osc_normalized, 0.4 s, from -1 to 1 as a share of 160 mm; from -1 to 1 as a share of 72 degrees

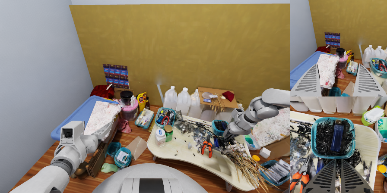R 509 -511 44, 21 -3 -98, -15 -99 0, 13. L 406 250 286, 94 1 -35, 1 -100 0, 118. Base. Camera 39 23 713, 81 1 -59, 1 -100 0

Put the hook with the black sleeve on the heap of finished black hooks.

[0.003, -0.001, -0.013, 0.000, 0.000, 0.000, 0.84, 0.000, 0.000, 0.000, 0.000, 0.000, 0.000, -0.97, 0.000, 0.000, 0.000]
